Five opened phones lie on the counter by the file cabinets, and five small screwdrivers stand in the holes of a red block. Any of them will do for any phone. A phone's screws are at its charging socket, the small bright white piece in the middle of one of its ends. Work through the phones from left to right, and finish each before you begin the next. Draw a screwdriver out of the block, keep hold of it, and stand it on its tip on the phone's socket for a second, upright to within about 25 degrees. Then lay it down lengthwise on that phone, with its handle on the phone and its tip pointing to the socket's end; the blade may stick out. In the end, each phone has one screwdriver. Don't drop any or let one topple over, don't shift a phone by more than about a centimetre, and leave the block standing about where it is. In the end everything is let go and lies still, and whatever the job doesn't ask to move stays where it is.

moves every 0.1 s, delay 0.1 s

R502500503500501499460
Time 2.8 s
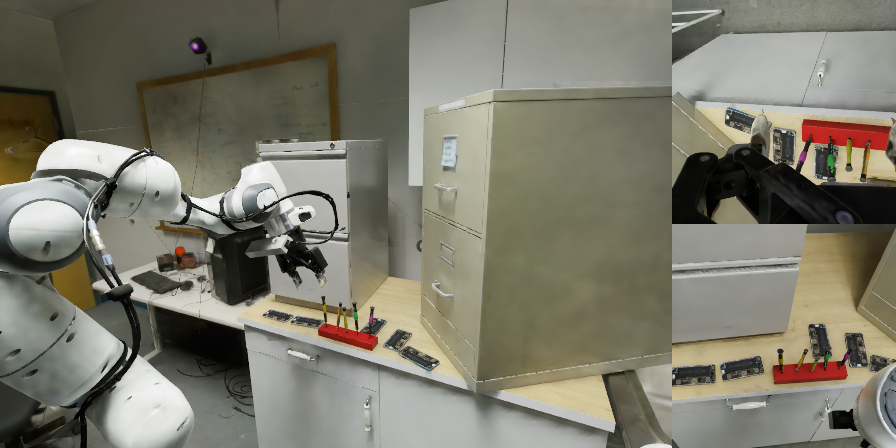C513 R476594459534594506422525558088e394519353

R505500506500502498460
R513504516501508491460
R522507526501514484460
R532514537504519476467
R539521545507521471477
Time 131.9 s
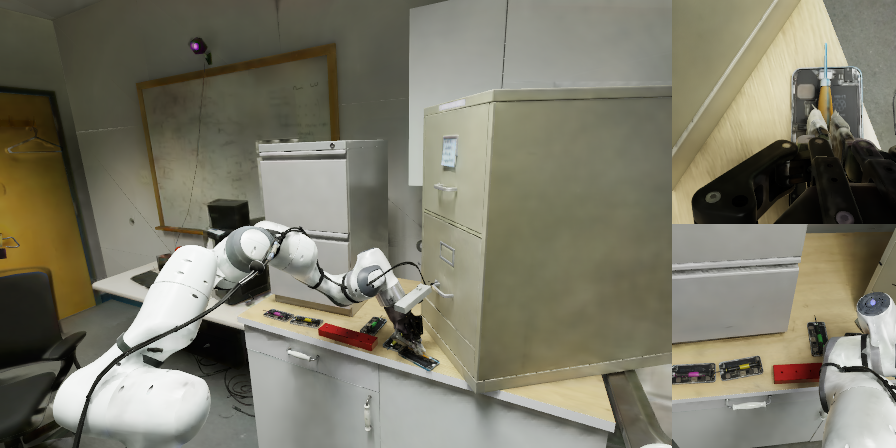C513 R558659479543587475426518435012e436560434

R498502501
R498502501
R498502501
hold
hold
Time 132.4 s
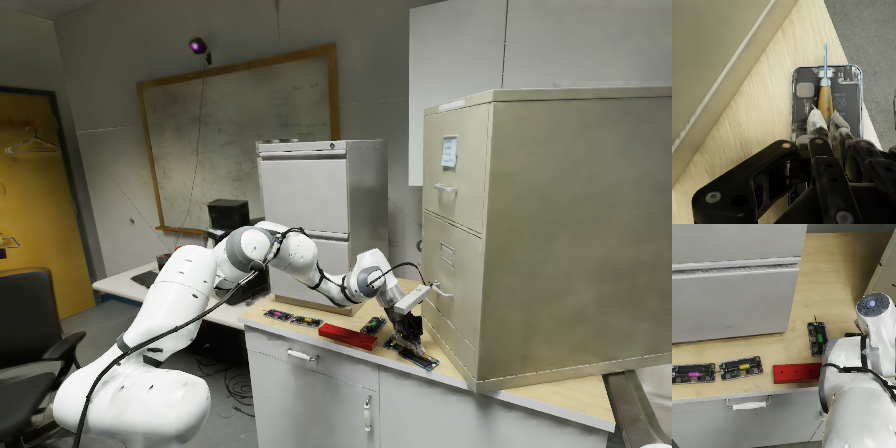C513 R558660479543587475426519435012e436560435

hold
hold
R500500500501500501521
R500500500501500501521
R500499500501500501521
R500499500500499501512
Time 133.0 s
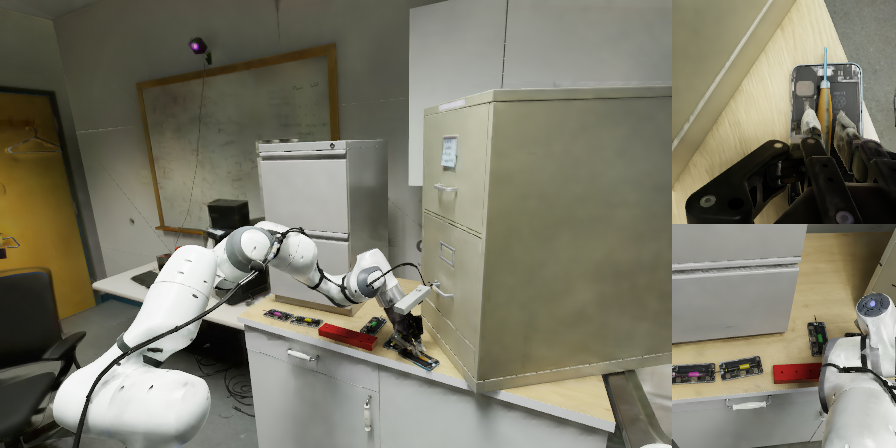C513 R558660479543587476426519436025e436560435

hold
hold
hold
hold
hold
hold
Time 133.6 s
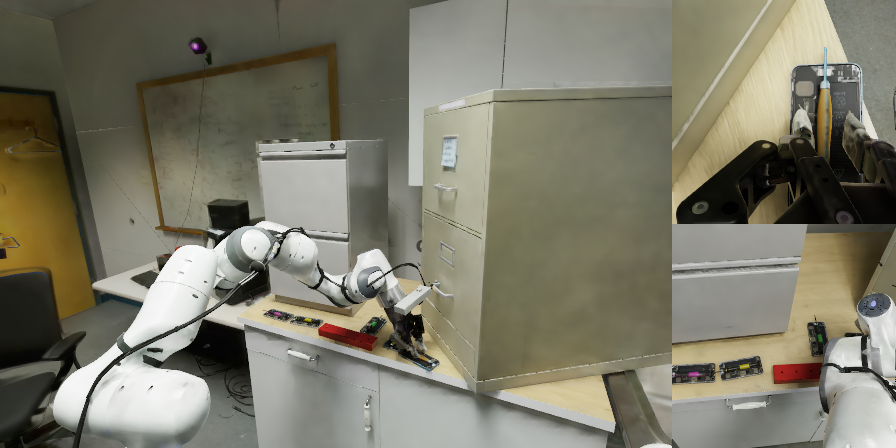C513 R558660479543587476426518435033e436560434

hold
hold
R500498499
R499495500
R497483501
R495472501
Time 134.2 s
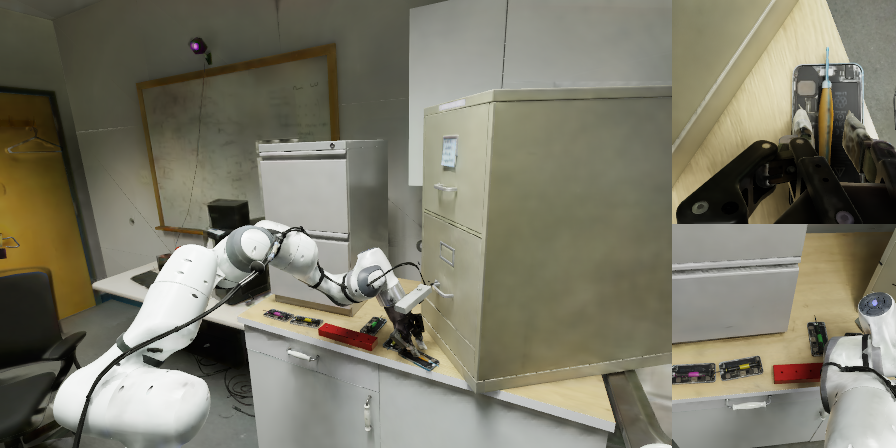C513 R558659479543587477426519435033e436559434

R483462504
R471456505
R457457506497501499500
R447462504497501499500
R454473499497502498500
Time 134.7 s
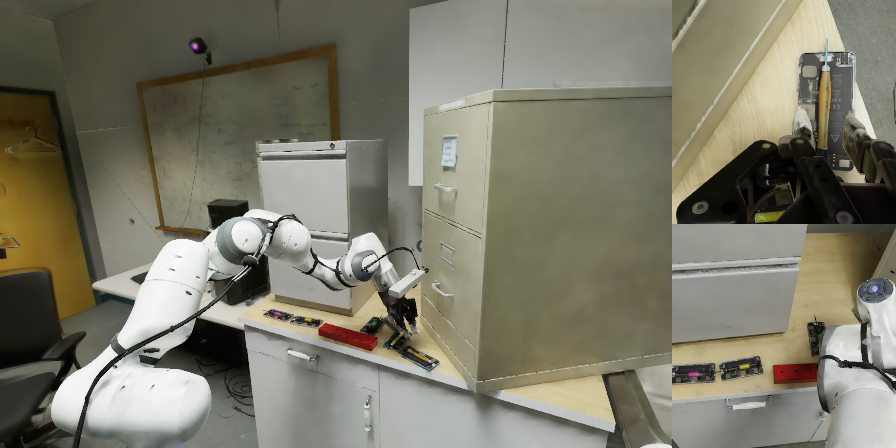C513 R550646485542589480428519434033e431552431

R465483493497503498500
R481490488496504498500
R493494485496504498500e494492495
R500495486497504497500e498495497
R501495488497504497500
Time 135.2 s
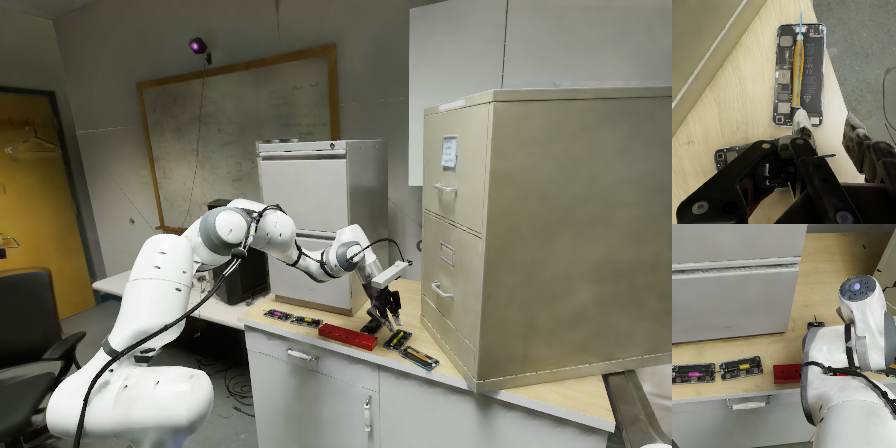C513 R541642486541589479428518434033e425547429

R500495491498503497500
R500495492498503497500
R499496494498503498500
R498497496
R498498499
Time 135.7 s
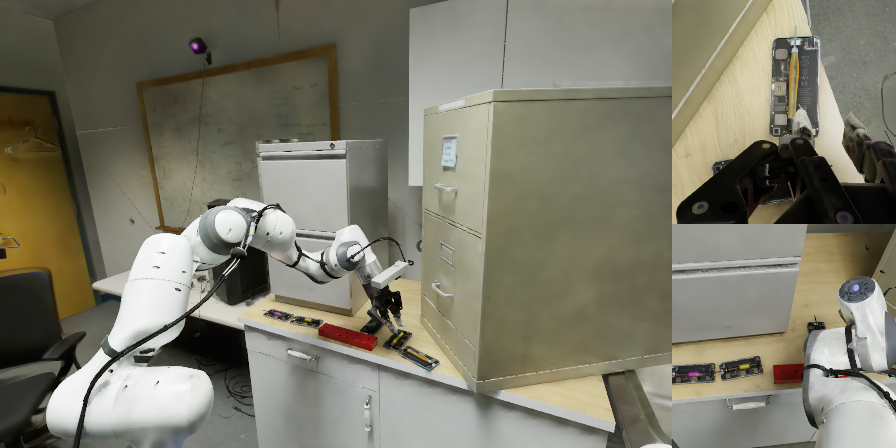C513 R541641484542587477426518435033e425546428

hold
hold
hold
hold
R502500499
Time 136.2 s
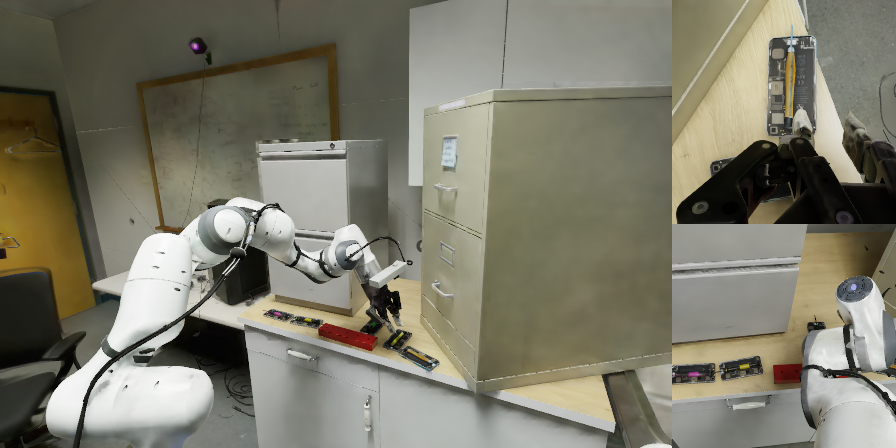C513 R540641484542587476426518436033e425546428

R502500499
hold
hold
hold
hold
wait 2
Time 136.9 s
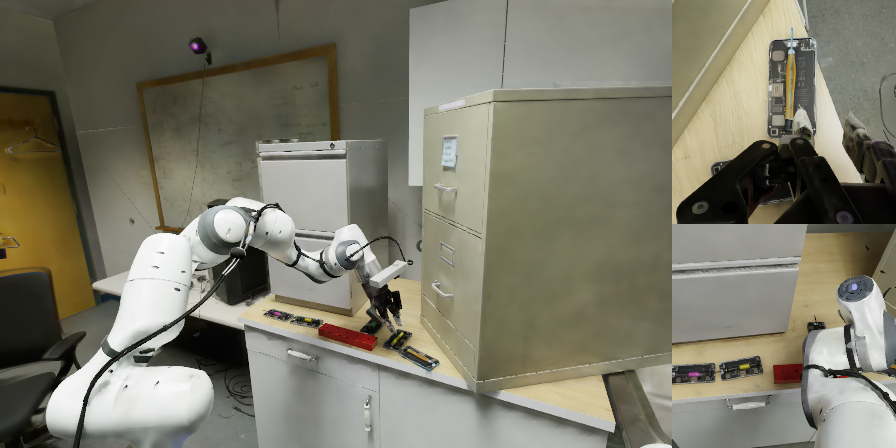C513 R541641484543587476426518436033e425546428

hold
hold
hold
hold
hold
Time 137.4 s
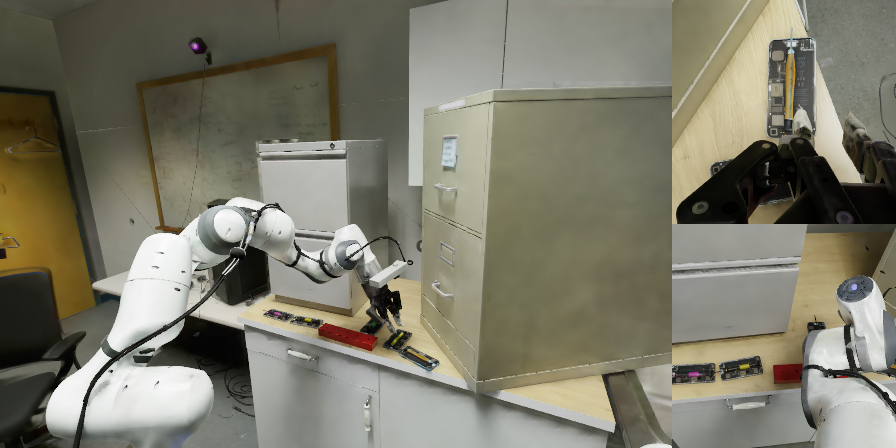C513 R541641484542587476426518436033e425546428

hold
hold
hold
hold
hold
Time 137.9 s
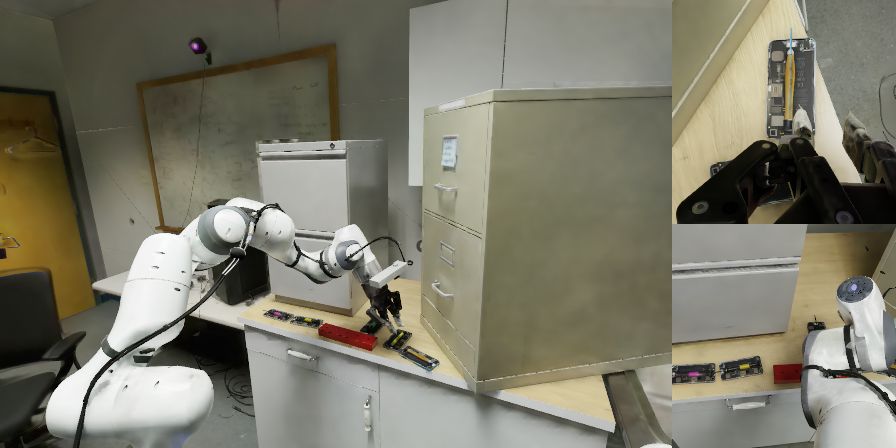C513 R541641484543587475426518436033e425546428

done
